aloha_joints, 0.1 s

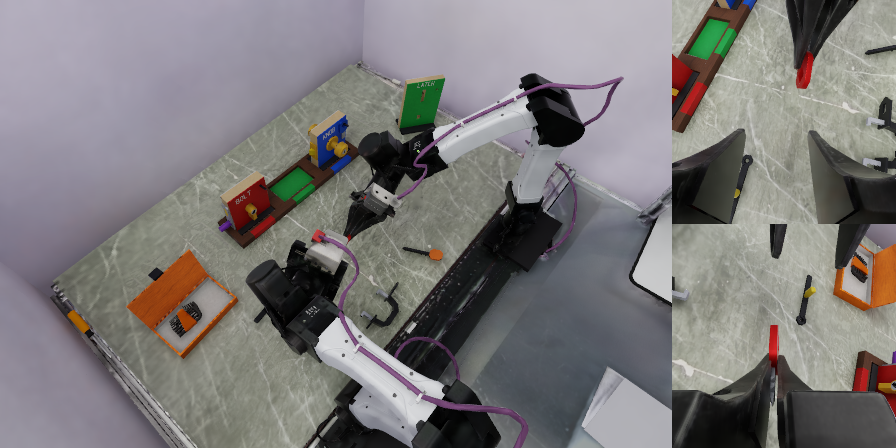R joints 42 97 59 2 -51 -57, 246 72 149, -13 92 -37, 85 29 43, 6. L joints 0 54 37 -27 58 49, 237 170 181, 38 -86 -35, -93 -34 -17, 55. Camera -47 446 939, 36 -41 -84, -75 -67 0
[-0.008, 0.951, 0.654, -0.467, 1.019, 0.859, 0.61, 0.733, 1.688, 1.024, 0.029, -0.882, -0.987, 0.06]

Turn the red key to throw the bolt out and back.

[-0.023, 0.997, 0.727, -0.570, 0.974, 0.672, 0.62, 0.757, 1.588, 0.965, -0.156, -0.837, -1.331, 0.00]
